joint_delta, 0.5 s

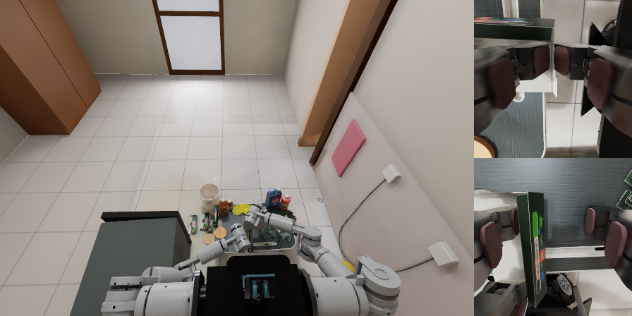R joints 147 -102 3 47 58 -77 -118, 482 -103 16, 0 -4 -100, -2 -100 4, 101. L joints -100 -110 155 -74 -6 87 21, 356 -49 21, 1 -20 -98, -100 -1 0, 17. Camera -86 66 1549, 65 -3 -76, -3 -100 2

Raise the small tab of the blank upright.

R500500500500500500500499 L500500500500500500500519
